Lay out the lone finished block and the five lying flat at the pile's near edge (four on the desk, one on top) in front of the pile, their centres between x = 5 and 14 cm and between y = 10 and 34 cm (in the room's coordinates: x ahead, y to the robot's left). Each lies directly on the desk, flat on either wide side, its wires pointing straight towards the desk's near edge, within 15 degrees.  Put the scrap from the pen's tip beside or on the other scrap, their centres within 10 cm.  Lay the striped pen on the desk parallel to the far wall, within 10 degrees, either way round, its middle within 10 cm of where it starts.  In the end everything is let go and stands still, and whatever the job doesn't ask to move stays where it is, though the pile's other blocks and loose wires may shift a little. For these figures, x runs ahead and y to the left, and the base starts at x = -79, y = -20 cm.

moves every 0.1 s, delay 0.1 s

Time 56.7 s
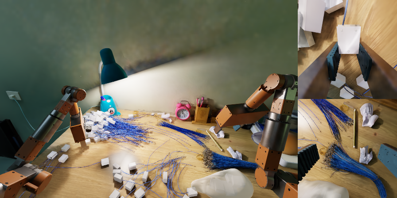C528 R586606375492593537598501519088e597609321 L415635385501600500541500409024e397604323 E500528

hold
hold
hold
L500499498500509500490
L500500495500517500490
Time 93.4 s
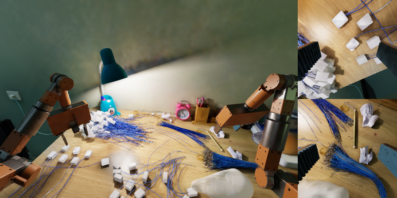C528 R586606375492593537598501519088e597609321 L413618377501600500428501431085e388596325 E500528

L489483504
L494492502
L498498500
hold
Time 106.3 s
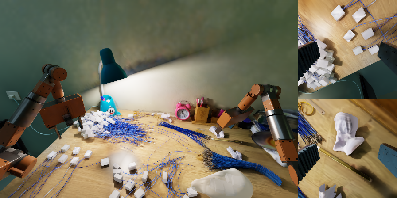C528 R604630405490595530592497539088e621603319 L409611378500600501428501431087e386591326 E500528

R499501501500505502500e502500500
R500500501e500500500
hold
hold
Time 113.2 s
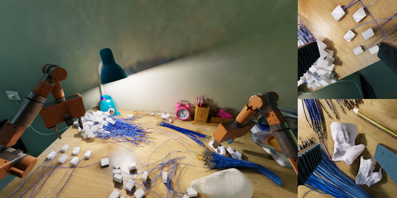C528 R591631380491596525594500533081e631609312 L409611378500600501428501431087e386591326 E500528

R507467491500500500505
R508469491e494491508
R506477493e491497506
R502485495
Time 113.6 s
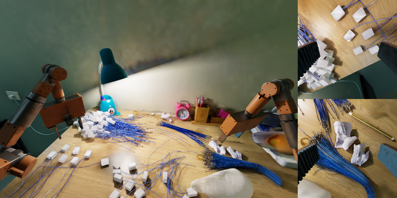C528 R594617376491596525595500533088e631604315 L409611378500600501428501431087e386591326 E500528

R501493498
R500498500
hold
hold
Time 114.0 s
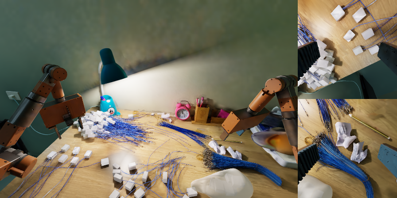C528 R594614375491596525594500533088e630603316 L409611378500600501428501431087e386591326 E500528

hold
hold
hold
hold
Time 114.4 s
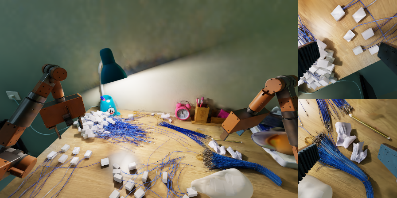C528 R594614375491596525594500533088e630603316 L409611378500600501428501431087e386591326 E500528

hold
hold
hold
hold
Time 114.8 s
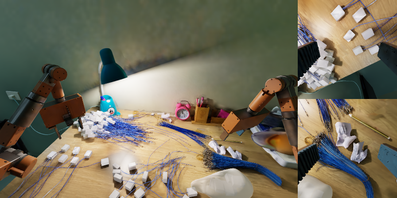C528 R594614375491596525594500533088e630603316 L409611378500600501428501431087e386591326 E500528

hold
hold
hold
hold
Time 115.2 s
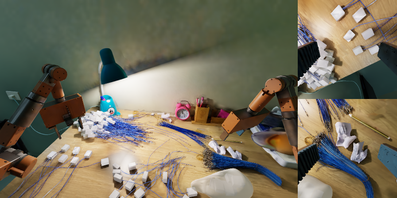C528 R594614375491596525594500533088e630603316 L409611378500600501428501431087e386591326 E500528

done
